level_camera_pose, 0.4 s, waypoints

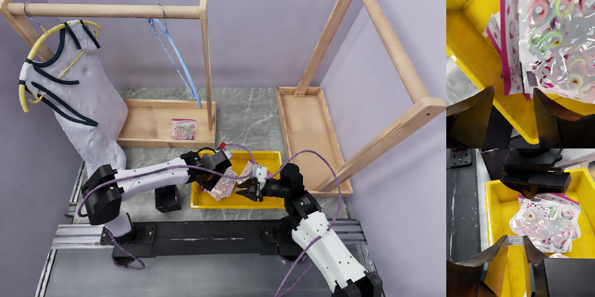R 70 787 255, -96 25 16, 17 1 99, 19. L -62 846 317, 10 91 39, 79 17 -58, 49. Camera 936, 1 88 47, 100 -1 0
R517697314404525516517501599019 L485712329510591539579517442049

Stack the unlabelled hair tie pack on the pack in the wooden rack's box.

R517697314404525516517500599008 L484714329507592538578518441050
